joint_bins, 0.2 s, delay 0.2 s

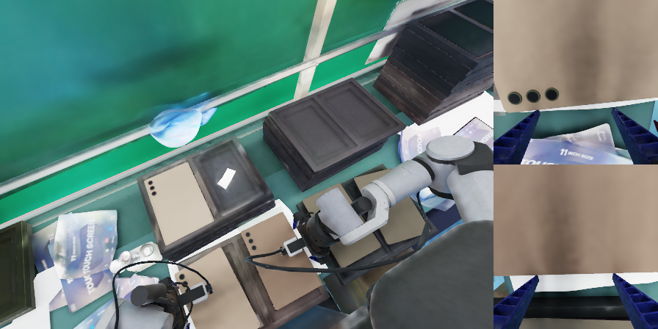R joints -58 -55 81 -127 128 -69 93, 219 -112 44, 1 19 -98, 100 -4 0, 101. L joints -11 75 -32 -120 63 68 140, 235 310 45, -1 -13 -99, -100 4 0, 100. Camera 195 115 868, 40 -21 -89, -47 -88 0

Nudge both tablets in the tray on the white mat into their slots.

127 129 128 129 126 129 127 251 118 130 116 125 126 126 119 251
